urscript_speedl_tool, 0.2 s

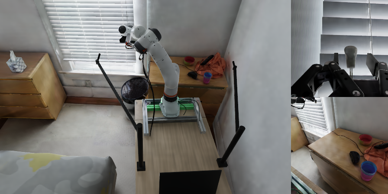R -183 971 1914, 6 54 84, -100 2 6, 53. Camera 1310, 0 71 71, 100 0 0

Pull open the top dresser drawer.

speedl(in_tool([0.023, -0.068, -0.117, 0.00, 0.26, -0.01]), a=5)
rq_move(103)
